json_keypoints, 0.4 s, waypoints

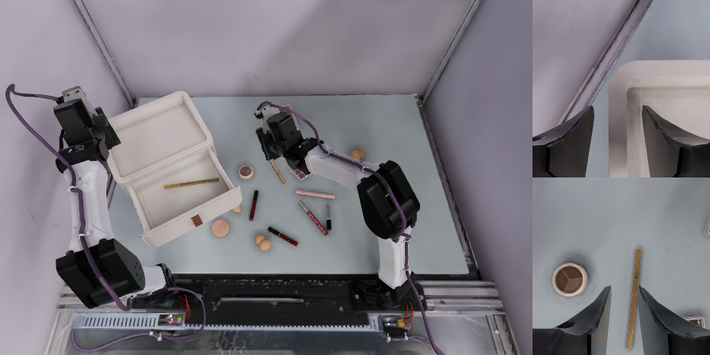R 435 29 123, 70 43 -57, 53 -85 1, 25. L 355 475 271, 74 43 -51, 50 -86 0, 44. Camera -175 7 949, 51 3 -86, 1 -100 -2
{"right": {"points": [350.8, -22.6, 191.7, 422.9, 48.1, 123.1, 446.6, 10.2, 123.6]}, "left": {"points": [265.2, 423.6, 332.1, 370.7, 447.6, 271.0, 338.4, 503.1, 270.7]}}

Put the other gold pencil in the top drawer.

{"right": {"points": [354.2, -28.3, 152.2, 426.4, 35.1, 76.9, 447.4, -4.9, 76.9]}, "left": {"points": [265.3, 423.5, 332.1, 370.6, 447.6, 270.9, 338.3, 503.0, 270.6]}}
